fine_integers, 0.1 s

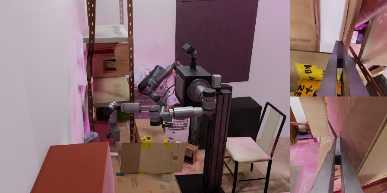R 260 214 197, 25 94 -25, 97 -23 8, 0. L 559 202 102, 1 -5 -100, 19 -98 5, 0. Camera 527 1773 1033, -10 -93 -34, -99 11 0
26027,21438,19694,-15651,-13202,-12943,0,55893,20250,10231,30783,2931,145,0

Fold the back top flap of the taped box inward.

26027,21438,19693,-15651,-13202,-12943,0,55939,20228,9924,30782,2958,39,0
